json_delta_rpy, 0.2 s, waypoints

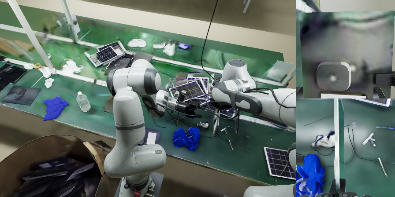R 454 -58 249, 0 -10 -100, -1 -100 10, 5. L 463 13 176, 1 -100 -2, 0 -2 100, 88. Camera -236 155 1135, 58 18 -79, 30 -95 0

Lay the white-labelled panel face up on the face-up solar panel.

{"right": {"position": {"x": -26.8, "y": -113.3, "z": -38.4}, "rotation": {"roll": -20.0, "pitch": 0.0, "yaw": 0.5}, "grip": 0.00}, "left": {"position": {"x": 5.0, "y": 116.4, "z": 19.8}, "rotation": {"roll": 16.1, "pitch": 0.2, "yaw": -0.2}}}
